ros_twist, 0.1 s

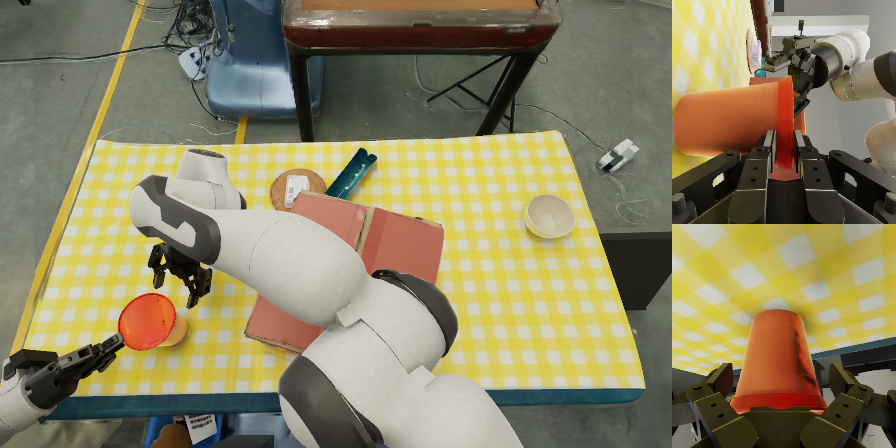R 407 323 98, -66 35 -67, -48 -87 2, 85. L 306 418 114, 58 -81 1, -1 1 100, 16. Camera 228 -34 876, 40 0 -91, -1 -100 -1

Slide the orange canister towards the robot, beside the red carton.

right_twist: {linear: {x: -0.009, y: 0.008, z: -0.052}, angular: {x: 0.00, y: 0.00, z: 0.00}}
right_gripper: {position: 0.085}
left_twist: {linear: {x: 0.000, y: 0.000, z: 0.000}, angular: {x: 0.00, y: 0.00, z: 0.00}}
left_gripper: {position: 0.000}
